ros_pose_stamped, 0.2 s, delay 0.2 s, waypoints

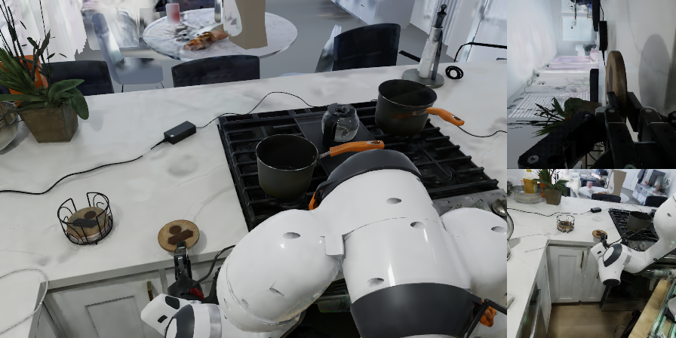R 558 69 49, 71 -70 -1, -2 0 -100, 10. Camera 75 481 767, 44 -65 -62, -82 -57 1
pose: {position: {x: 0.5578, y: 0.0690, z: 0.0491}, orientation: {x: -0.280, y: 0.654, z: -0.649, w: 0.268}}
gripper: {position: 0.0103}

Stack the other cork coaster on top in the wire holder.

pose: {position: {x: 0.6384, y: 0.0982, z: 0.1218}, orientation: {x: -0.336, y: 0.681, z: -0.587, w: 0.281}}
gripper: {position: 0.0000}
